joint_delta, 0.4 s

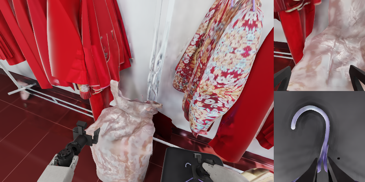R joints -7 -45 50 76 -85 -39 -28, 388 -327 491, 8 6 -100, -8 -100 -6, 14. L joints -17 23 1 -103 18 18 10, 546 303 782, 90 -22 -38, -24 -97 0, 87. Torso joints -310. Base. Camera 158 60 1476, 71 -1 -71, 0 -100 2

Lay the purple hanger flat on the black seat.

R494504502486503504513486 L500500500500500500500501 B500500500
